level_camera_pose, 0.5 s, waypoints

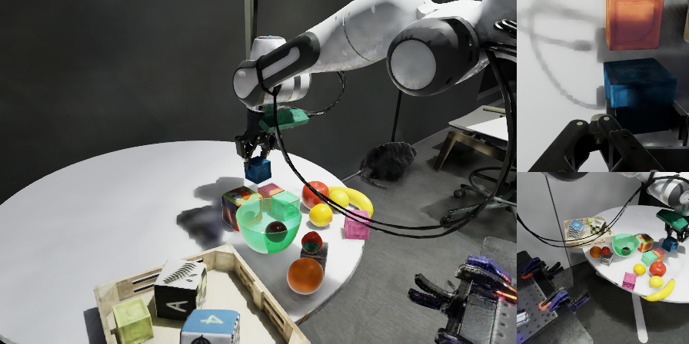R -9 462 1007, -10 99 8, -79 -3 -61, 52. Camera 566, 0 44 90, 100 0 0
R498616502490599508421497439052

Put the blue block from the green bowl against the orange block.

R497629502484599506420491440013
